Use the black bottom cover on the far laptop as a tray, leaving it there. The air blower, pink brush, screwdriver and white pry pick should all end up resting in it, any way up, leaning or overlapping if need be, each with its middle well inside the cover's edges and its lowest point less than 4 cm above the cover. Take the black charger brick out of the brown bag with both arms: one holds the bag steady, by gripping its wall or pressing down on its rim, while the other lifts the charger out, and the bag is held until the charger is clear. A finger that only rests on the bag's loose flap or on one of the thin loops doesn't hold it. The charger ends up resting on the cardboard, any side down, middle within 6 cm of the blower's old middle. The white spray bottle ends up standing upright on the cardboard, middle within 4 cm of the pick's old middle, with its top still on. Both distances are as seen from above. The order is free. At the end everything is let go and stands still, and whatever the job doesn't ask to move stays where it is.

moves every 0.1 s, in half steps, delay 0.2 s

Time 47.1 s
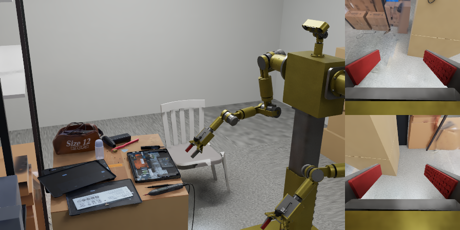C519 R520765811433570474465502594085e649705865 L602768613435571471461502592085e731705663 E500543

R500470500e500470500 L500470500e500470500
R500484500e500484500 L500484500e500484500
R500496500e500496500 L500496500e500496500
Re500500500 Le500500500
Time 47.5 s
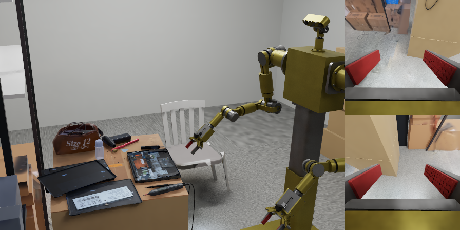C519 R520759811433570474465501594085e649699865 L602762613435571471461502592085e730699663 E500543

Re500500500 Le500500500
Re500500500 Le500500500
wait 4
R496480483498496504460 L488482513501498498482
R489460468496492505460 L475468524503496497482
R482432443492484510460e453492548 L453442548506492496485
R474406420490478515460e433486564 L436420562505490493500
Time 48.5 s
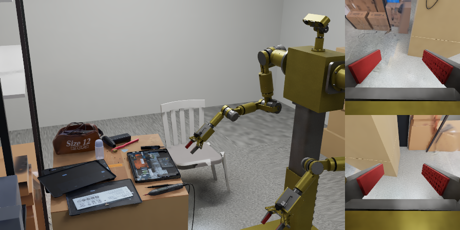C519 R520757809433569472464502593068e647698866 L601760614437572471459502591074e727698665 E500543

R476390410491472518461 L422402576507488492505
R478380405491472518475 L418396583509486493500e375474510
R488378407489474517493 L424392592509488493500e377464499
R497372406488472519500e416464548 L431390589506490491500
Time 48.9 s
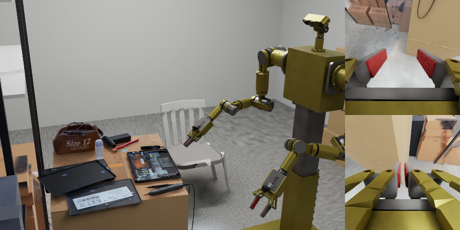C519 R515737791433559456448504585004e635695876 L589743628445577469451500587064e708696673 E500543

R510374413488472519500e415456556 L443392593507486492500
R522376418490472520500 L449392598508486490500e382428525
R529384428491474518500 L456388607508488490500e385418485
R532398437490478513500e439458529 L465388602506488491500
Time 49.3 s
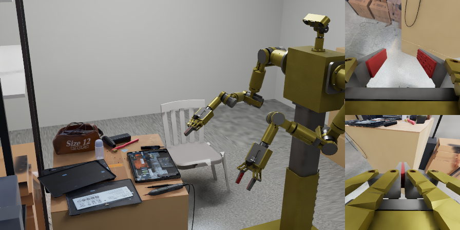C519 R517706769438543435429503570000e618688884 L575719651456584469440498580064e679683677 E500543

R526420452494484510500e443456529 L476392600505488493500
R521436463495486511500 L484390602506490491500e400376464
R516452472495490507500 L489404591503492493500e414372467
R512466481497494503500e469472513 L493412575502492494500
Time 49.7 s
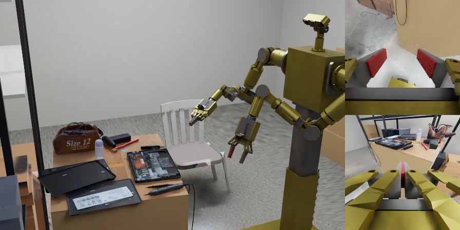C519 R522690758443535425420500561000e609681887 L571700671464589470433498574064e660665674 E500543

R506482491e474472517 L496430563502492494500
L496442552502494496500e462390493
L497458538502496496500
L497470523
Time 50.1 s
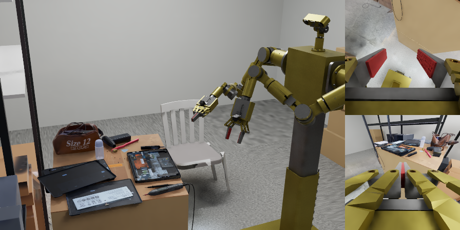C519 R524684755446532422418500557000e604677890 L570684688471591472428499570064e646641670 E500543

L498484510
Re493492506 L500494500
Re493492506
hold
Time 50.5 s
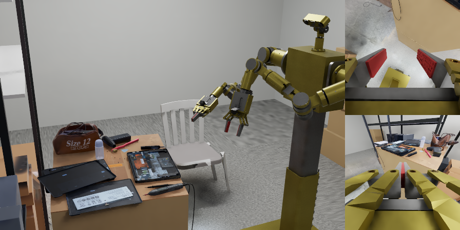C519 R524683755446532422418500557000e604677890 L570679692473592471427500569064e643629670 E500543

hold
B505498499
B510497498
B514496497
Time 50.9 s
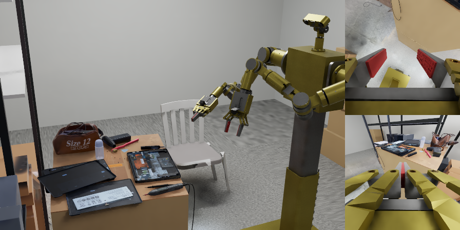C519 R524683755445532422418500557000e603676890 L570679692473592471427500569064e642629670 E500543

B517494496
B518494495
B518494495
B519494495
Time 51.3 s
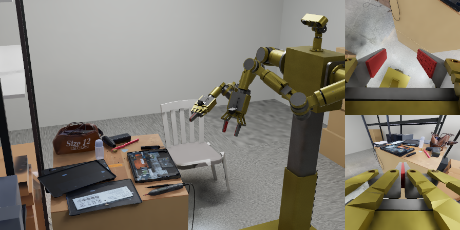C519 R521683755445532423418500558000e600676890 L566679692472592472428500569064e639629670 E500543

B519494495
B519494495
B518494495
B518494495
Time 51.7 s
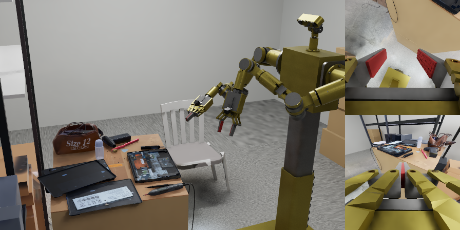C519 R516683756444532423419500559000e596676891 L560679693472592472428500570064e633629670 E500543

B518494495
B518494494
B518494494
B518494495
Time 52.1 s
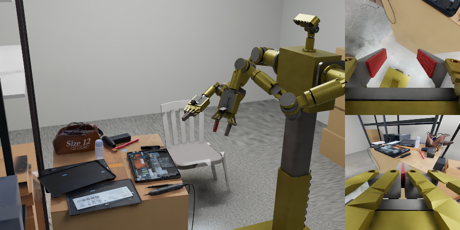C519 R511683757444532424419500559000e592676891 L555679694472592472429500570064e627629670 E500543

B519494495
B519493495
B519493495
B518493495
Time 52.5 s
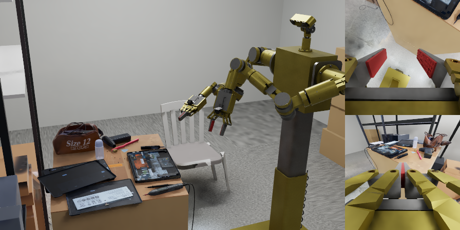C519 R506683758443532424420500560000e589676891 L549679694472592472430500571064e621629670 E500543

B518494495
B518494495
B518494495
B518494495
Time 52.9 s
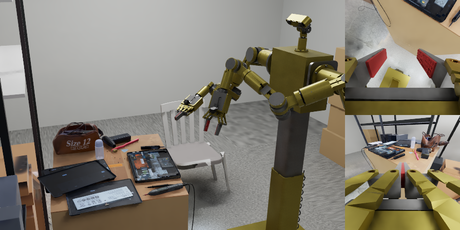C519 R501683760442532425421500561000e585676892 L543679695471592473430500572064e615629670 E500543

B519494495
B519494494
B519494494
B518494495
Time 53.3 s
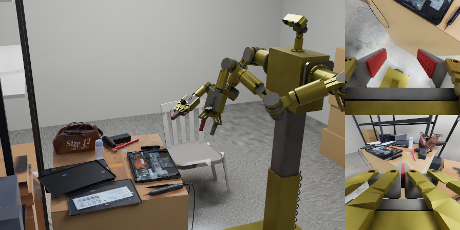C519 R496683761442532425421500562000e581676892 L537679696471592473431500572064e609629670 E500543

B518494495
B518494495
B518494495
B519494495
